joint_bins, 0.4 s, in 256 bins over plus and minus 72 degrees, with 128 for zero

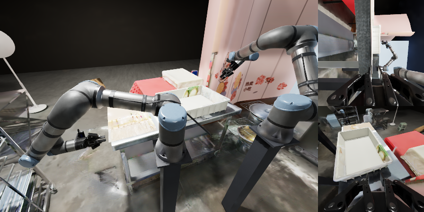R joints -103 -134 -70 -72 129 -100, 717 -433 252, 6 64 -77, 99 -11 -1, 40. L joints -10 -170 -54 -133 70 89, 302 702 13, 17 -98 -3, 1 -3 100, 28. Camera -411 431 671, 84 -15 -51, -18 -98 0

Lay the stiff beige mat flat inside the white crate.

128 128 128 128 128 128 116 127 130 122 132 127 128 1
